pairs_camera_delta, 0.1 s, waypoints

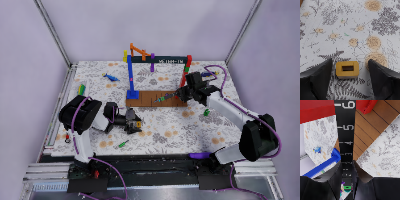R 155 -39 927, -11 -13 98, 34 93 16, 16. L -57 139 970, 96 10 26, 7 83 -55, 61. Camera 899, 2 -57 -82

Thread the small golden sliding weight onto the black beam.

R: position x=+0 y=+1 z=-1 rotation rx=+0.0 ry=-0.4 rz=-0.1 grip=-16 | L: position x=-2 y=+0 z=+5 rotation rx=-0.8 ry=-1.5 rz=-0.9 grip=+1
